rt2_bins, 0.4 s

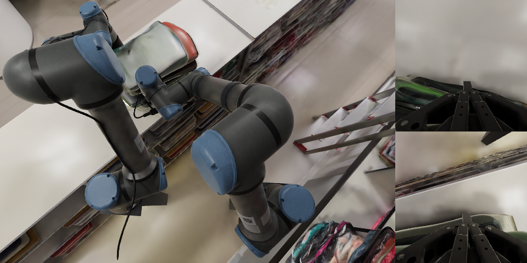R 418 222 29, 16 9 -98, -50 86 0, 0. L 604 380 33, -8 -17 -98, 90 -43 0, 0. Camera -23 2 964, 31 2 -95, 6 -100 0

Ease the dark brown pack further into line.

0 130 130 128 128 128 128 254 126 126 128 128 128 128 254
